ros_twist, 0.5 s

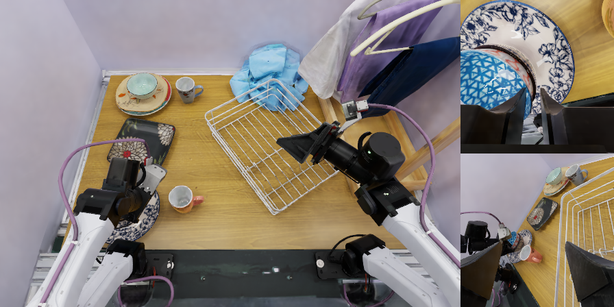R 251 -107 287, 69 73 -2, 52 -51 -68, 85. L 147 313 83, 39 3 -92, -47 -85 -23, 19. Camera -111 42 853, 49 -1 -87, -1 -100 0

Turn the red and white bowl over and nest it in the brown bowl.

right_twist: {linear: {x: 0.000, y: 0.000, z: 0.000}, angular: {x: 0.00, y: 0.00, z: 0.00}}
right_gripper: {position: 0.086}
left_twist: {linear: {x: -0.018, y: -0.002, z: 0.172}, angular: {x: 0.00, y: 0.00, z: 0.01}}
left_gripper: {position: 0.056}
